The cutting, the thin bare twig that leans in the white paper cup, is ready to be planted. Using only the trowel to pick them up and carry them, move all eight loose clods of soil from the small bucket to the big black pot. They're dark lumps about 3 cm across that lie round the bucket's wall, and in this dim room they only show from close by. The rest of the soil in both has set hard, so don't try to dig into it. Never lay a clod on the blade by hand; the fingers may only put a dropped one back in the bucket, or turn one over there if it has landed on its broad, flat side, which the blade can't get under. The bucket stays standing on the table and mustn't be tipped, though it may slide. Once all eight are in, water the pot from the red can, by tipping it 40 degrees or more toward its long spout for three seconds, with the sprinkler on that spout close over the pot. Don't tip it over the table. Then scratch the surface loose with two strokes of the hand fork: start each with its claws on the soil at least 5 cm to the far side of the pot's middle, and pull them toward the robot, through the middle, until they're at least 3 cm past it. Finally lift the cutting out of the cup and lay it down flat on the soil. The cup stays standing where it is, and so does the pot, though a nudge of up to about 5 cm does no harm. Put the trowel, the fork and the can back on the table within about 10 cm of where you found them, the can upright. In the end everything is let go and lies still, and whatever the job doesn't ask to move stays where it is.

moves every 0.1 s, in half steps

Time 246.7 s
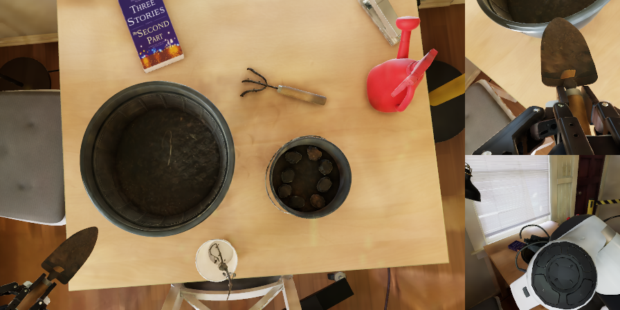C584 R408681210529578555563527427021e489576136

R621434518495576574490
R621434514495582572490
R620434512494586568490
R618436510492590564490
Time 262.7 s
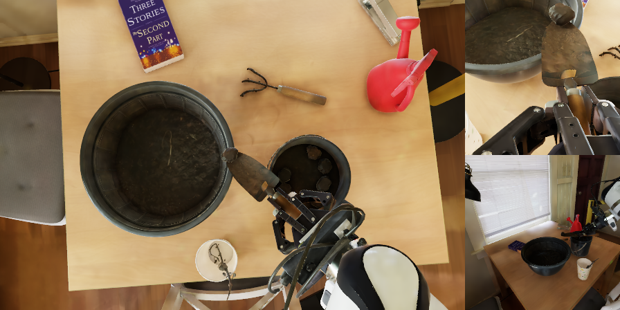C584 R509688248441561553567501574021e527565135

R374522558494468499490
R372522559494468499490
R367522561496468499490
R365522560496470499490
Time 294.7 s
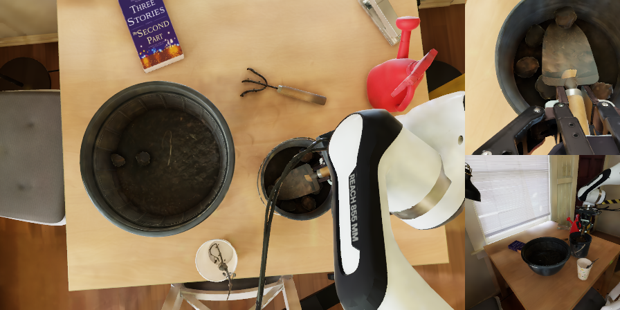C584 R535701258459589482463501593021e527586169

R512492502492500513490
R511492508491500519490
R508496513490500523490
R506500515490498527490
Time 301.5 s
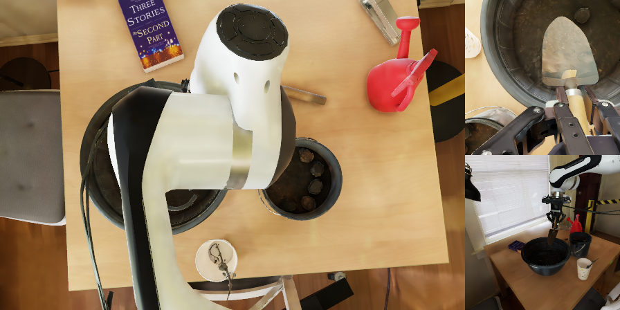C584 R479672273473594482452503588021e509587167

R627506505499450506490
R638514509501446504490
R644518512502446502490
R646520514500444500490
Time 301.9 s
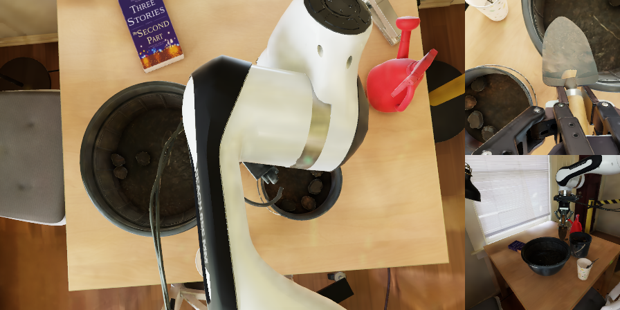C584 R499673273473593475434501575021e516590171

R644518514500444498490
R639516515500446498490
R635516515500446498490
R618520512500452498490
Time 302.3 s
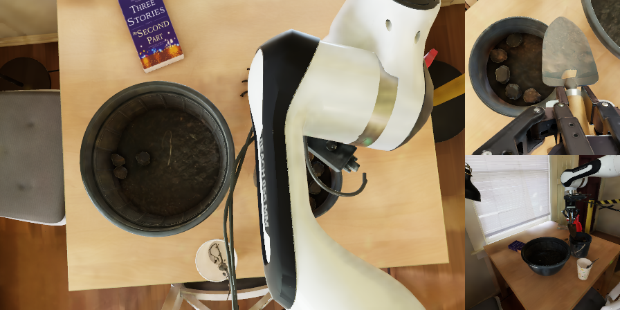C584 R520675274479593469419501558021e522595177

R601522511500456498490
R575534509503464496490
R558546507503470494490
R536562503503478494490
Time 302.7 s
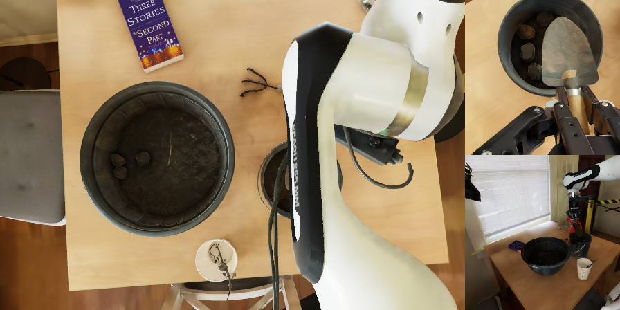C584 R531680274482592466412500547021e526600180

R523576506505482495490
R516580504509486493490
R510578498511488492490
R506564487511490492490
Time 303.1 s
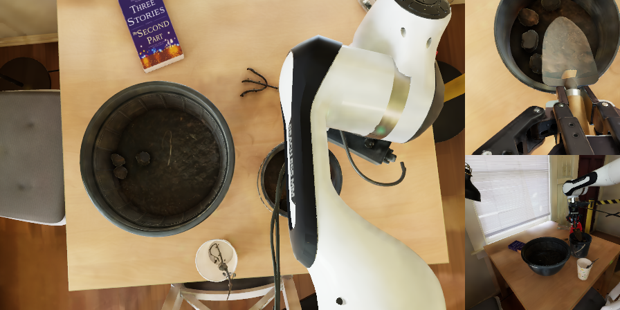C584 R533691275484593467411501545021e525602181

R501548478513490492490
R498532471509490493490
R499520465505490495490
R499512464500490498490
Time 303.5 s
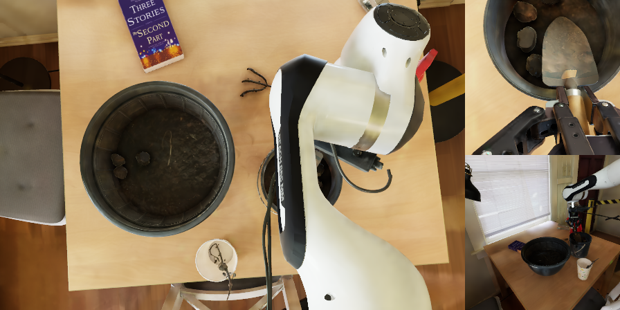C584 R531698273485594468411501545021e524600180

R501510466500490498490
R503508468498490500490
R501508468498490502490
R499506469496490501490
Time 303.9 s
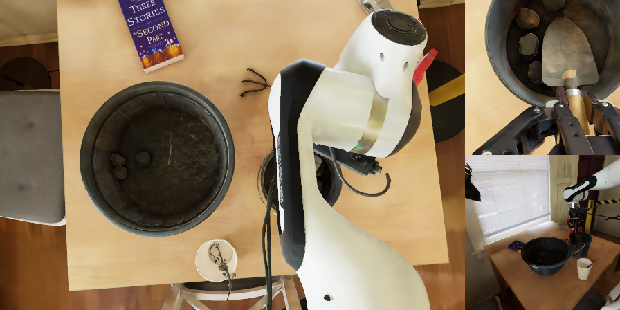C584 R531699271485593466410501544021e524600180

R499506469493490503490
R503496478491490503490
R507488491489492504490
R514484504493492503490
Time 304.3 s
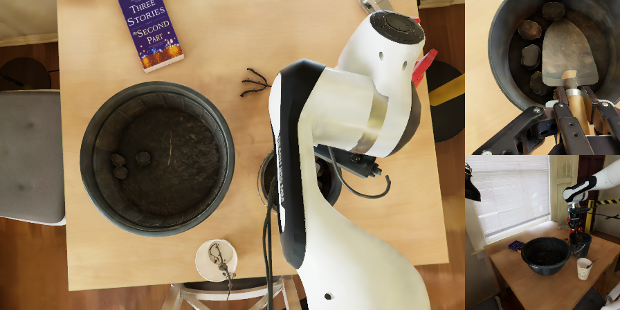C584 R530699268483591462410502544021e524600180

R516486515498492502490
R514492516504492499490
R512496516509492497490
R505502507511492496490
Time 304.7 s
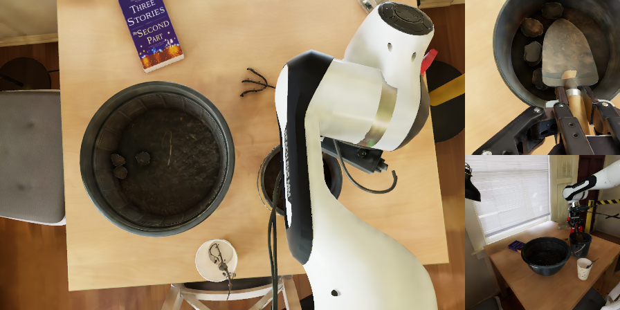C584 R531697269483591462410502544021e525602181

R502506500513492494490
R503506496513492494490
R502504490509492495490
R504498486507492495490
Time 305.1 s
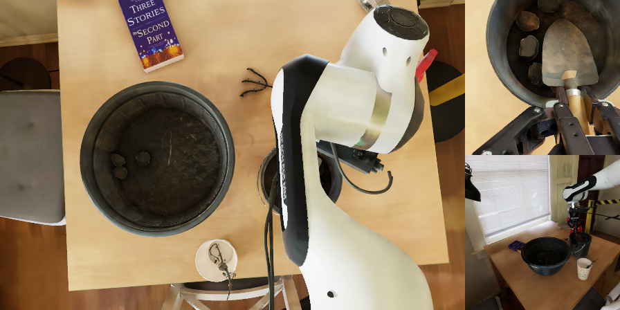C584 R531699271484592465410501544021e524601181

R508496489507492495490
R510496489507492495490
R510496489507492495490
R508498487503492496490
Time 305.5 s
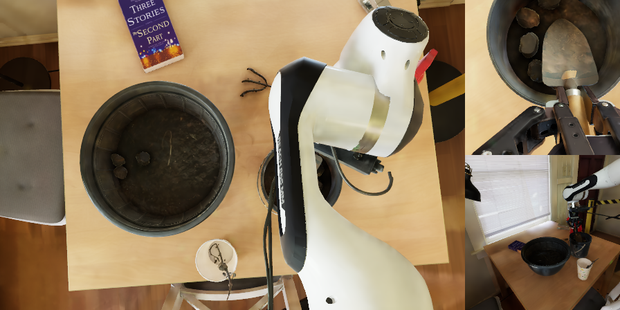C584 R531697271485593467409501542021e524599180

R507502483
R506508485
R508512489
R505512495
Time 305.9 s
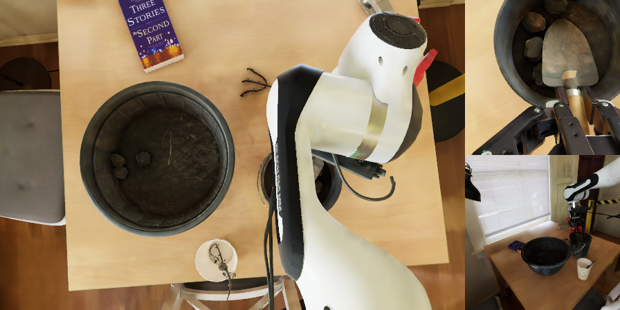C584 R531697269487593467409501540021e523597178

R502506500
R499502504
R499498506
R499498506
R499498506
R499498506
R499498506
R499500506
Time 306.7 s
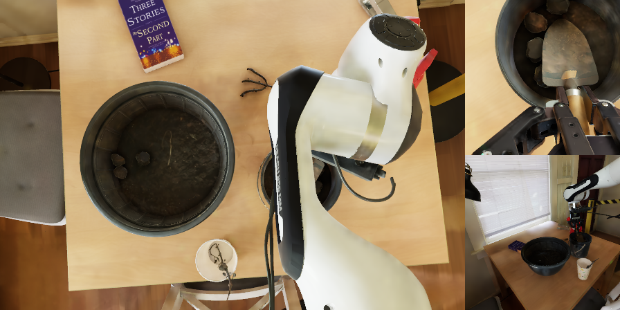C584 R532698269487593466408502540021e523597178

R499500504
hold
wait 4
R503498509502500500490
R506492515
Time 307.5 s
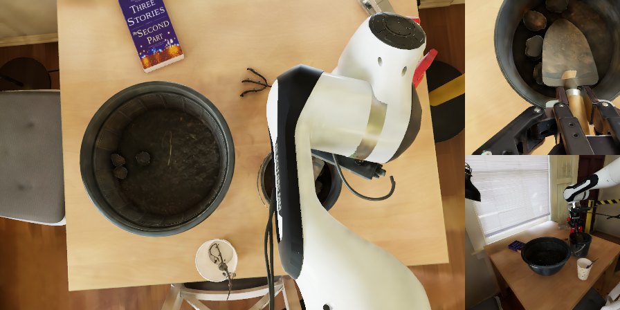C584 R532698270487593467408501540021e523598178

R505490517502496500490
R504490517502492500490
R497496510500482502490
R490500502498472502490
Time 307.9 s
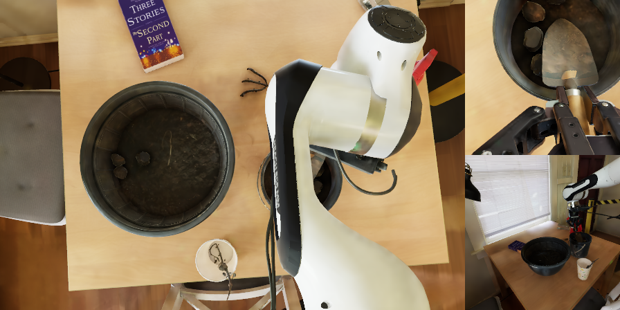C584 R532697272489594468407501537021e523599179

R489504494496474501490
R487506492496480501490
R490508488496488501490
R494508485495492503490
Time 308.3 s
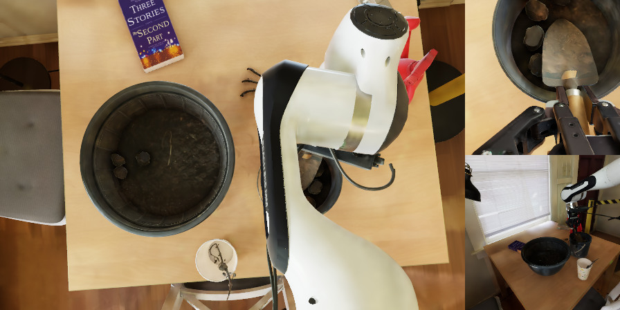C584 R530698272491594467404502529021e522600180

R496510483495494503490
R497510481495496503490
R495512477495496503490
R496514475493496503490
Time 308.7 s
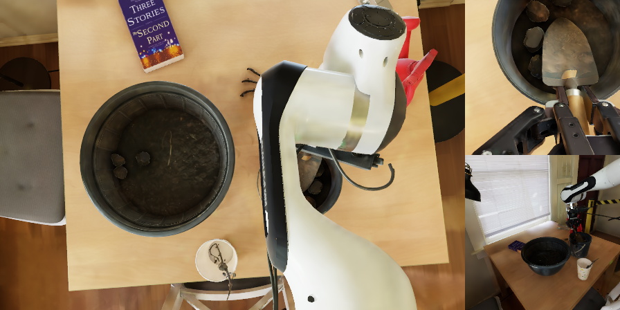C584 R530699271491594466404502528021e522600180

R495514469493496503490
R495514465491496505490
R499510464491496505490
R506504462493498505490
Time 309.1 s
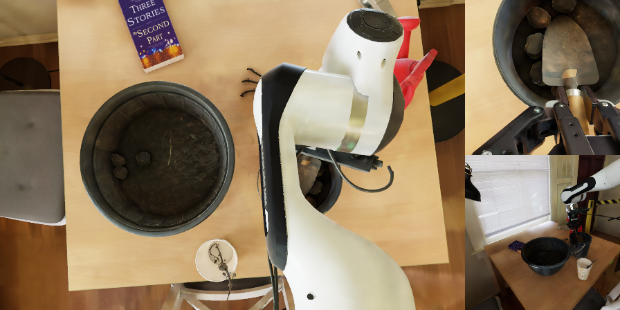C584 R530700269491593463404502528021e522601180

R499502467493498503490
R494500471495498503490
R484500473493498503490
R478500474493498505490
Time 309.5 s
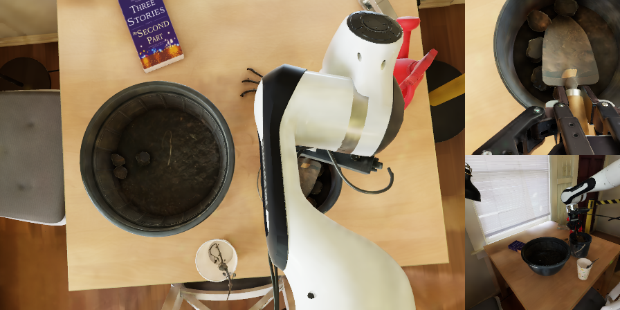C584 R529701268491592462404502528021e522601180

R474500472493498505490
R476500470493498503490
R481500465495498503490
R484498459
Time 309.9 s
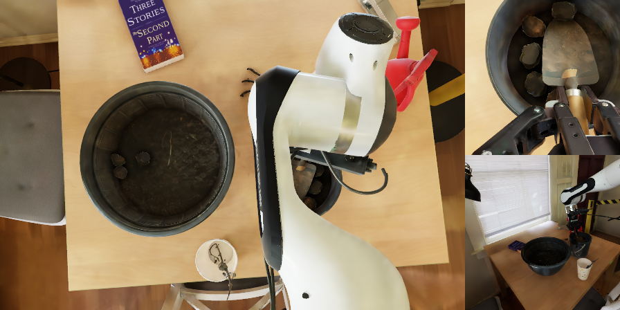C584 R527702267491591460404502527021e521601180

R487496455
R489494452495500503490
R491492452
R490492448
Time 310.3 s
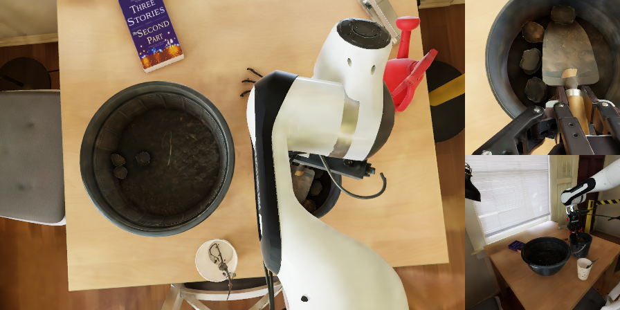C584 R527702264490591459404502527021e521599179

R488494446
R488494444
R487494441
R489494442498500502490
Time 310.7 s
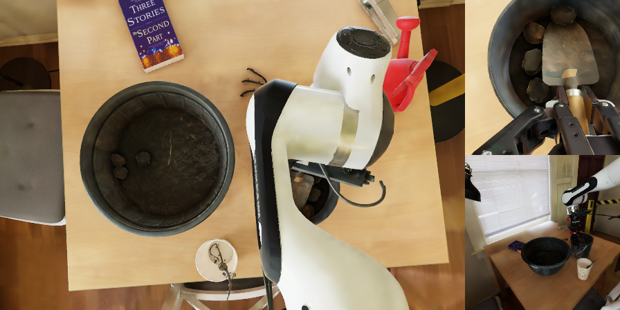C584 R526702261490590458404502527021e521596177

R489494442
R489494442
R489494442498500502490
R489494442
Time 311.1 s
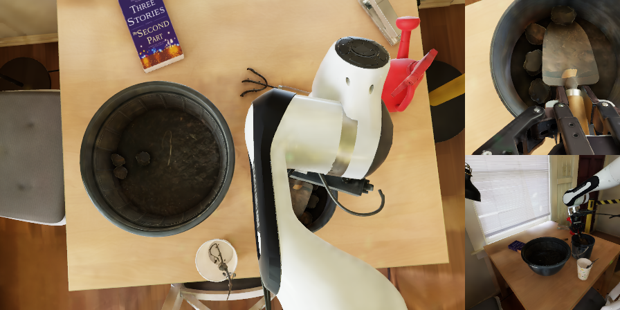C584 R525702257490590457404502527021e520594175

R491494452
R494494463
R496494473
R497494479498500502490
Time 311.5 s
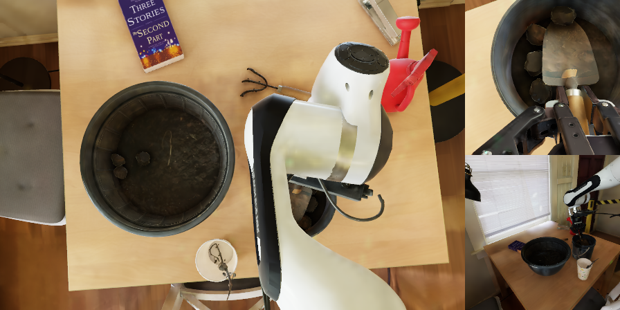C584 R525702255489590457404502527021e520592174

R497494479
R497494479
R497494479
R497494479
R497494479
R497494479
R497494481
R496496487
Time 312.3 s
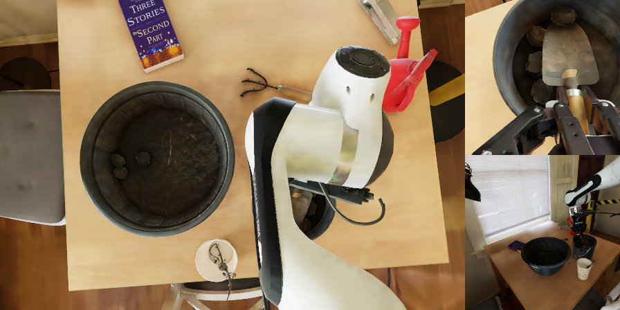C584 R525701253489589456404502527021e520591173

R497496493
hold
hold
R501502506
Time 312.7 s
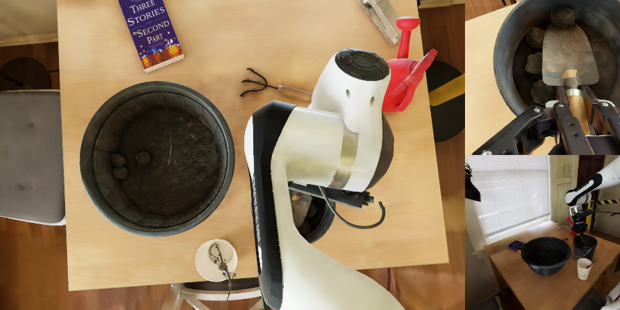C584 R525701252489589456404501527021e521590173

R501502506
R501502506
R499502506
R499502506
R499502506
R499502506
R499502506
R499502506
R499502506
R501502506
R501502506
R501502506
R501502506
R503500509498500502490
R502496512494500501490
